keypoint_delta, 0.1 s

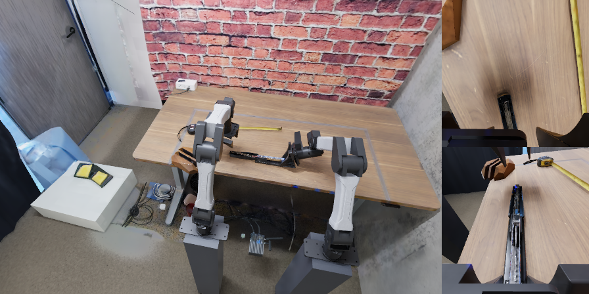R 309 931 762, -89 44 15, 21 9 97, 34. L 65 838 826, 4 97 24, 38 -24 90, 63. Camera 946, 0 73 68, 100 0 0

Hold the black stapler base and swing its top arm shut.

R502499516505496531488485466 L498516511497510480518498480
